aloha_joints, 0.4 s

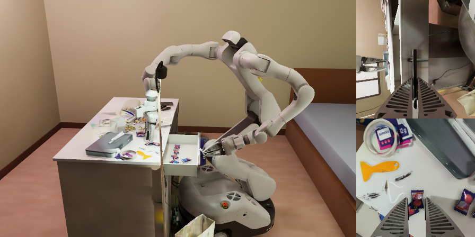R joints 44 -4 -119 -53 169 -47 -53, 555 21 143, 8 2 -100, 16 -99 -1, 42. L joints 119 26 -1 -120 83 -7 20, 250 159 62, 84 -39 -37, -34 16 -93, 9. Camera 985 1683 896, -33 -88 -34, -94 35 0
[2.083, 0.447, -0.011, -2.087, 1.457, -0.116, 0.341, 0.08, 0.767, -0.062, -2.070, -0.924, 2.955, -0.827, -0.921, 0.35]

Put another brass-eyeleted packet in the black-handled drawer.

[2.083, 0.447, -0.011, -2.087, 1.457, -0.116, 0.341, 0.05, 0.747, -0.064, -2.075, -0.923, 2.936, -0.808, -0.901, 0.34]
